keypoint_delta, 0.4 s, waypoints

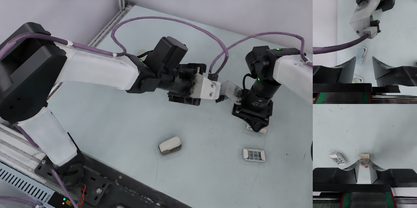R 294 676 404, -9 100 -1, 32 4 95, 31. L 107 603 483, 74 61 27, -17 57 -80, 54. Camera 704, 0 82 57, 100 0 0

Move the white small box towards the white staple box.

R496506499500502510493499503 L500500500499503496501498504
